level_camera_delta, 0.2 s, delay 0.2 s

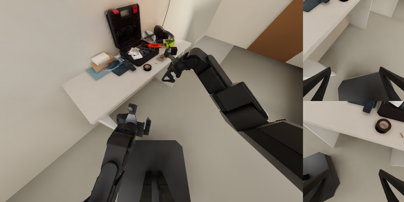R 92 363 395, -56 79 26, 42 0 91, 99. L -68 409 140, 15 67 73, 98 0 -21, 99. Base. Camera 502, 0 87 50, 100 0 0

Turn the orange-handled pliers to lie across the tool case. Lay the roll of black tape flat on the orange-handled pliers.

R500500500500500500501 L500500500 B518493507
